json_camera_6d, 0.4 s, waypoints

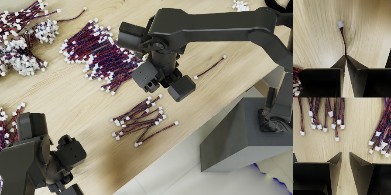R 46 -50 811, 3 36 93, -60 -74 30, 15. L -213 194 742, 0 35 94, 57 77 -29, 2. Camera 796, 0 -34 -94
{"right": {"position": [0.046, -0.050, 0.811], "rotation": [-0.797, 0.573, -0.190, -0.603, -0.737, 0.305], "gripper": 0.015}, "left": {"position": [-0.213, 0.194, 0.742], "rotation": [0.819, -0.539, 0.197, 0.574, 0.767, -0.288], "gripper": 0.002}}

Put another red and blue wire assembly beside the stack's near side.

{"right": {"position": [0.012, -0.014, 0.812], "rotation": [-0.809, 0.557, -0.187, -0.586, -0.749, 0.309], "gripper": 0.016}, "left": {"position": [-0.213, 0.194, 0.742], "rotation": [0.819, -0.539, 0.197, 0.574, 0.767, -0.288], "gripper": 0.000}}
